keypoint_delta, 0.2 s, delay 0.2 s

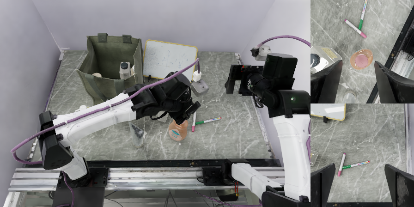R 329 533 410, -3 57 82, 100 0 3, 88. L 129 596 328, 68 65 34, 45 0 -89, 58. Camera 852, 3 86 51, 100 -4 0

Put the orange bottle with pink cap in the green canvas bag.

R500500500504499500495500500 L510513501493506498499507491
